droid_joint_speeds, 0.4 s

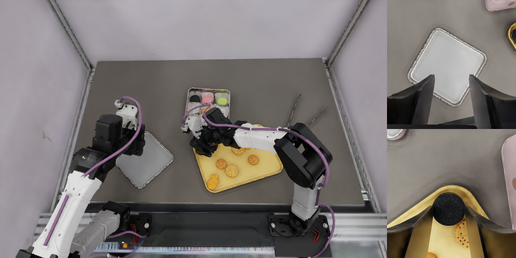R joints 44 108 64 -10 -17 -23, 289 25 28, 19 61 -77, 95 -30 0, 45. L joints -16 48 51 -44 -1 -1, 238 241 197, 73 -19 -66, -25 -97 0, 50. Camera -159 13 965, 49 4 -87, 1 -100 -4

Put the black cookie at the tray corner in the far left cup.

[-0.02, -0.18, 0.41, -0.59, 0.00, 0.01, 1.00, 0.00, 0.00, 0.00, 0.00, 0.00, 0.00, 0.42]
